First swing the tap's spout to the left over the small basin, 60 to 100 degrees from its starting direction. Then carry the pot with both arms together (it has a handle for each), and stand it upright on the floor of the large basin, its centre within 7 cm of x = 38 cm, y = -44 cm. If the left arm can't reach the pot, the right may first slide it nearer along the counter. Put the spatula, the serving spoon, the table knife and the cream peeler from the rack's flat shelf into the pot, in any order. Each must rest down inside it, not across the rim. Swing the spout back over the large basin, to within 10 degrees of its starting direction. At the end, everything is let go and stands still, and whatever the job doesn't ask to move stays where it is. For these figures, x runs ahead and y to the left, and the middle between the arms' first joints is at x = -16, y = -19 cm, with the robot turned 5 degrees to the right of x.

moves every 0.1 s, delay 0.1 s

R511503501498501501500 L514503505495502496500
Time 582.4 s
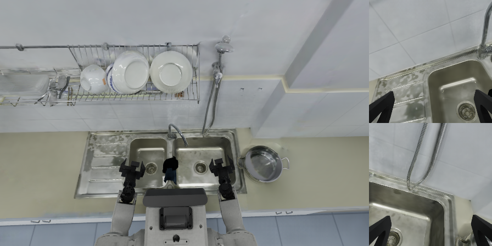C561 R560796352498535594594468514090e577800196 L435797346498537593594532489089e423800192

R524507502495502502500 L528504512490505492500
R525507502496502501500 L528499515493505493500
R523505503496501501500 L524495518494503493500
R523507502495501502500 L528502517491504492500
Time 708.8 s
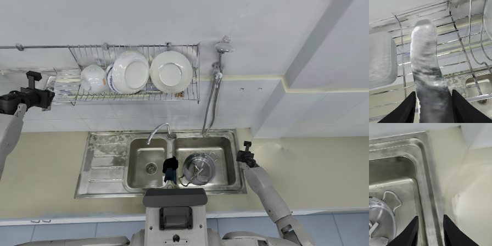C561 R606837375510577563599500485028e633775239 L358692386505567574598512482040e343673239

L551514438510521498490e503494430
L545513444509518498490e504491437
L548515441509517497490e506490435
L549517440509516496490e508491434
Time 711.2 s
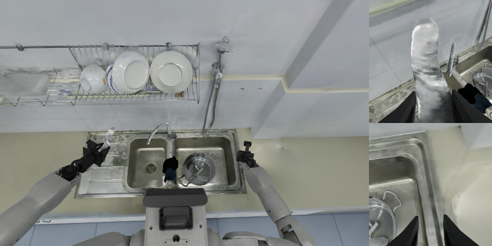C561 R606837375510577563599500485028e633775239 L411752349545542579586504449040e341685218

L522531498500502497490
L524531498500502497490
L524530499501501497490
L524530500501501497490
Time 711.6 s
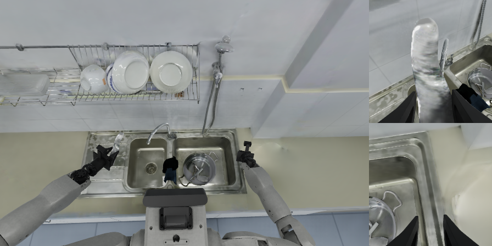C561 R606837375510577563599500485028e633775239 L419764348548540578585502447040e339694225

L526530500500502498490
L526529501499502500490
L525529502498502501490
L526528502498502501490
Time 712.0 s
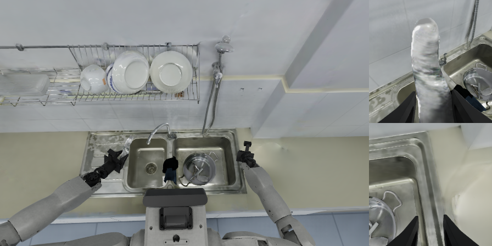C561 R606837375510577563599500485028e633775239 L429775349550540577583501445040e338707232

L527528502497502502490
L528527502497502502490
L529525503498502502490
L530525504498502502490
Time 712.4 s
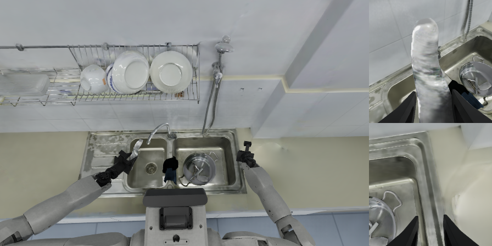C561 R606837375510577563599500485028e633775239 L440785349551544574582503443040e340721239

L530525504497502502490
L531524505497502502490
L531523505498502502490
L532521506498502502490
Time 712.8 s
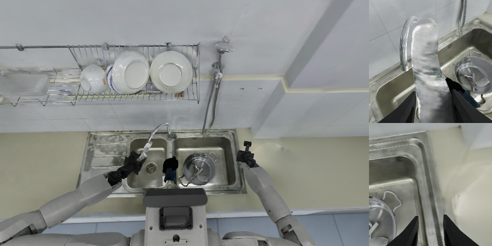C561 R606837375510577563599500485028e633775239 L451796351551549571580503440040e344736247

L532521506498502502490e518543515
L532521507498502502490e520543514
L532523505498501501490
L533527502496502502490
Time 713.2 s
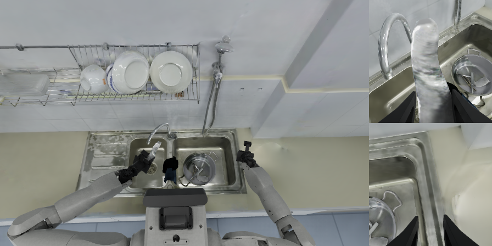C561 R606837375510577563599500485028e633775239 L461802354551551569579505438040e349748252

L533523504497502502490
L531520507498501502490
L531518508499501502490
L532518508499502502490
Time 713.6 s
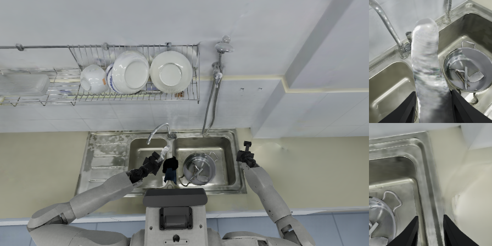C561 R606837375510577563599500485028e633775239 L473813354551557565577503436040e358761258

L532518509498502502490
L532518509498502502490
L532518509499502502490e530528512
L531518508499502503490e531527511
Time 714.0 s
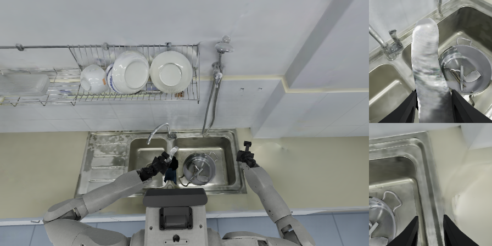C561 R606837375510577563599500485028e633775239 L486822357551561561575505434040e369772265

L532519507498501502490
L533522504497502502490
L530520504498502502490
L519511505
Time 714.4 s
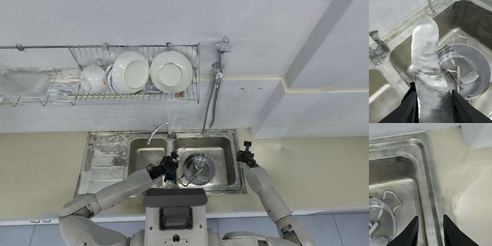C561 R606837375510577563599500485028e633775239 L498832358550565557573504431040e379780269

L515506508500501501490
L513507508
L513508507500500502490
L514507503
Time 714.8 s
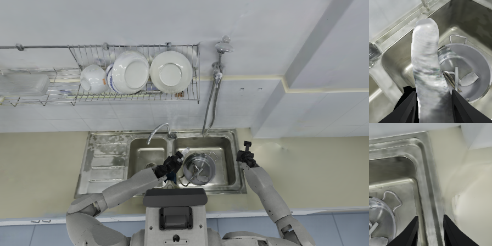C561 R606837375510577563599500485028e633775239 L502835360550565557572505431040e384783272

L511505502499501501490
L508503504
L505502506
L504503505500500502490
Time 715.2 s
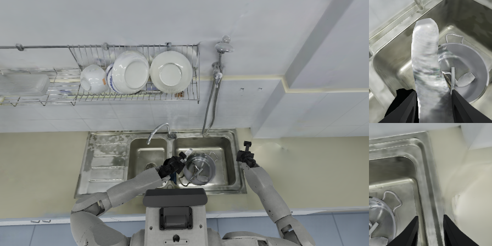C561 R606837375510577563599500485028e633775239 L507837360550566556572504430039e388786274

L506503504
L507502503e509505501
L505501503
L501500503
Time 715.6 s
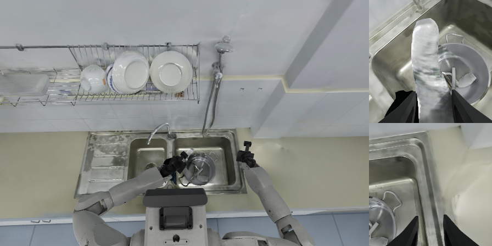C561 R606837375510577563599500485028e633775239 L509838361549567556571505430039e390787275

hold
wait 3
L511509503499501501490
L524517504498502502490
L533520504497502502490
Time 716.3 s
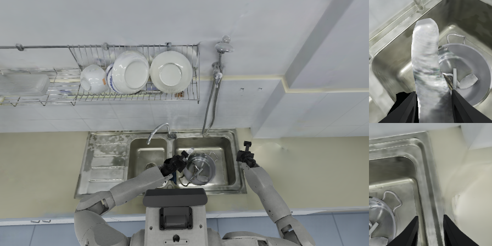C561 R606837375510577563599500485028e633775239 L510841363548568555571506430039e393788276

L536520503497503502490
L534518507499502502490
L531519509499502502490
L526524506498502503490
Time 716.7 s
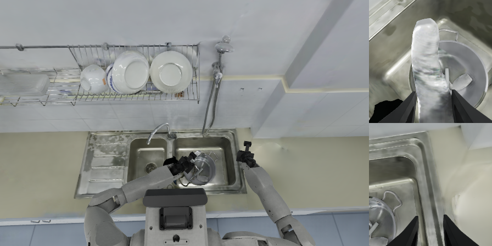C561 R606837375510577563599500485028e633775239 L523852364547572550569505428039e406792281

L523527504498501503490
L522528504498501502490
L519530504497499502490
L515531504496498502490
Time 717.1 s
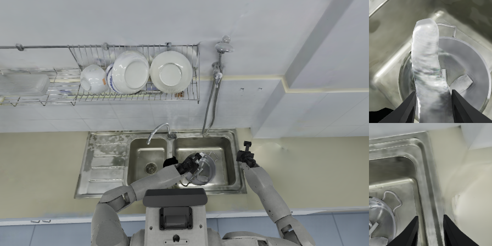C561 R606837375510577563599500485028e633775239 L530863365545576546568504426039e416794284

L514531503496497502490
L510533500496497502490e529509494
L507536498496497502490e528509492
L506537496496497502490
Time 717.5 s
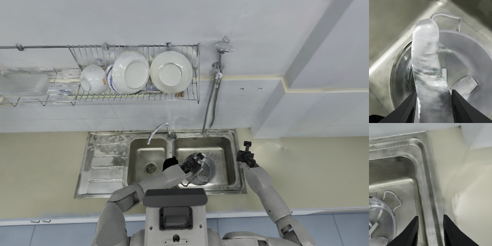C561 R606837375510577563599500485028e633775239 L533875368541580545571504429039e427797284

L504539495495497502490
L504537497496497502490
L504535498496497502490
L504535498497498501490
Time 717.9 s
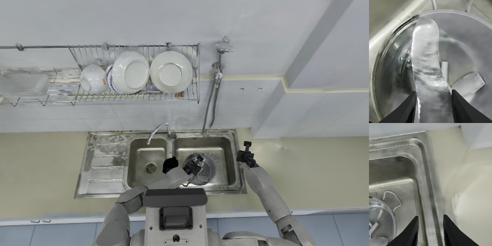C561 R606837375510577563599500485028e633775239 L533891367536584542574502432039e437799283

L505536498497498501490
L503529498498498501490
L504527499
L506530500499500500490
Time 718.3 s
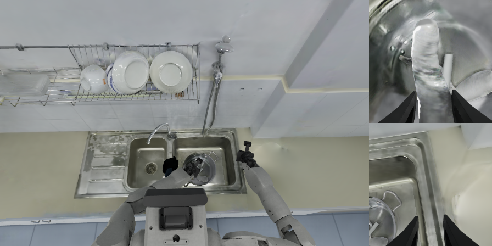C561 R606837375510577563599500485028e633775239 L533906367534585540576500435039e451799283

L504536499
L505535500
L506517503501500501514
L507502506501500500513e526493501
